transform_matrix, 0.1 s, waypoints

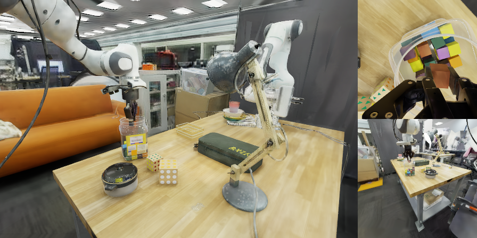R 736 107 173, -1 1 -100, 89 46 0, 26. Camera 143 -477 440, 84 46 -29, 49 -87 1
matrix: -0.456 0.890 -0.008 0.736 0.890 0.456 0.011 0.107 0.013 -0.002 -1.000 0.173; gripper: 0.026

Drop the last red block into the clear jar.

matrix: -0.432 0.902 -0.003 0.737 0.902 0.432 0.000 0.107 0.002 -0.003 -1.000 0.179; gripper: 0.039
